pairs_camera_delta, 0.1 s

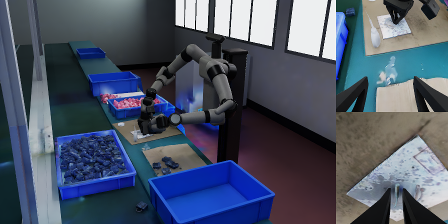R -157 119 1998, -15 92 37, -21 34 -92, 15. L -100 98 1719, -24 23 94, 96 -10 27, 57. Camera 817, 0 -94 -34

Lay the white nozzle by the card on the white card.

R: position x=+1 y=-8 z=+1 rotation rx=+0.1 ry=+0.0 rz=-0.3 grip=+1 | L: position x=+1 y=+1 z=+2 rotation rx=-0.1 ry=-0.1 rz=+0.0 grip=+1
